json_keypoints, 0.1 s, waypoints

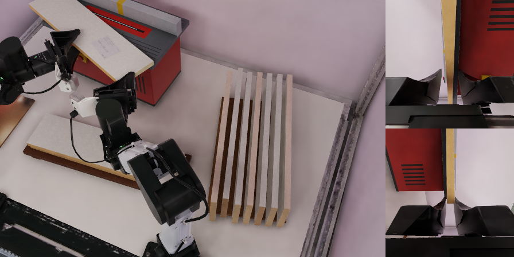R 349 -46 238, 91 42 -1, 1 0 100, 15. L 435 144 240, 74 -68 0, 0 -1 -100, 40. Camera -309 -439 1073, 55 18 -82, 31 -95 0
{"right": {"points": [240.0, -96.1, 238.8, 348.8, -45.8, 220.5, 349.0, -45.7, 255.8]}, "left": {"points": [346.9, 225.1, 239.3, 435.4, 143.9, 209.9, 435.3, 144.2, 269.7]}}

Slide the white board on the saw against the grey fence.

{"right": {"points": [240.1, -96.4, 238.4, 348.9, -45.8, 228.1, 348.9, -45.7, 248.1]}, "left": {"points": [346.7, 224.8, 240.8, 435.3, 143.9, 210.6, 435.4, 143.8, 270.6]}}
